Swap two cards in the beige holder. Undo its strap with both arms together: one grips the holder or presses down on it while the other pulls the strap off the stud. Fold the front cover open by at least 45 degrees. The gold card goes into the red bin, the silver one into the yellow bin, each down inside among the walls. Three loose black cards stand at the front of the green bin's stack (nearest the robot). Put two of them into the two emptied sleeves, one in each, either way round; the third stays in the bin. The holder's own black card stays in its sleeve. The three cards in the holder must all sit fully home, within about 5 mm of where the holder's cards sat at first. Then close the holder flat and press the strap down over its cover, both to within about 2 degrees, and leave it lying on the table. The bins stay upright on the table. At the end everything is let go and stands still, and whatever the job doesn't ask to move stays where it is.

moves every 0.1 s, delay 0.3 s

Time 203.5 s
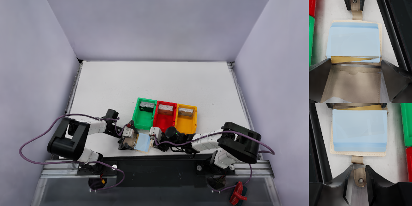C559 R500735322421559517522500598020 L475734326588545482480500402089

L501499501
L501499501
L501499501
hold
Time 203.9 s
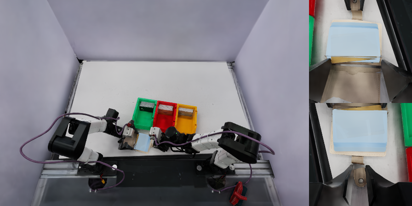C559 R500735323421559518522500598020 L475734326587545482480499402089

L501499501
hold
L501499501
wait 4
L501499501
L501498501500498499500
L502498502
L502498501
L502499499
L502500497
L503501496499498500500
L503501495
L502502495
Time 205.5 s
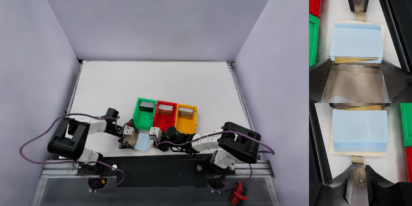C559 R500735323421559518522500598020 L476733328588545484482500402089

L502503496
L501504495
L500504494
L499504495
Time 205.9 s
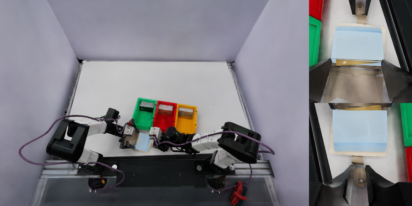C559 R500735323421559518522500598020 L477732328588544485483500401089

L498504495
L498504495
L498504495
L499503496
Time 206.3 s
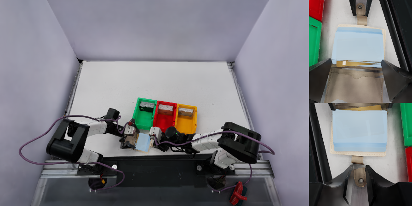C559 R500735323421559518522500598020 L477732328589544485483500401089

L499503497
L499502499
hold
hold
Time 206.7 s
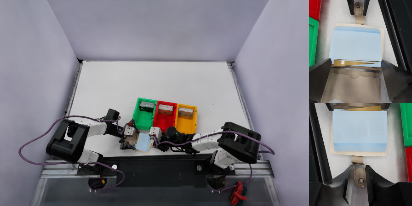C559 R500735323421559518522500598020 L477733326588544484483499401089

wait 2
L500502501
L500502501
L500503501
L500503500
L500503500
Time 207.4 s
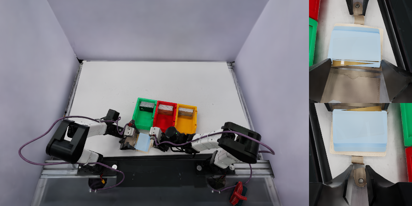C559 R500735323421559518522500598020 L477733326589544485483499401089

L500502500
L500502500
L500502500
hold
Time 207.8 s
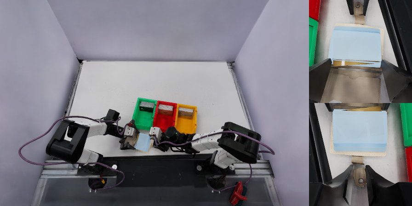C559 R500735323421559518522500598020 L477733326588544485483499401089

hold
hold
hold
hold
